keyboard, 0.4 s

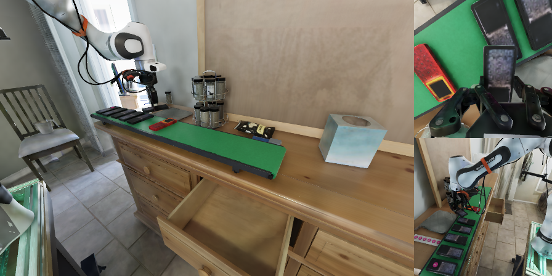R -273 237 794, 0 100 3, -45 -2 89, 53. Camera 335, -2 47 88, 100 4 0

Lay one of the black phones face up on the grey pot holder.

> d6 w41 e16 x40
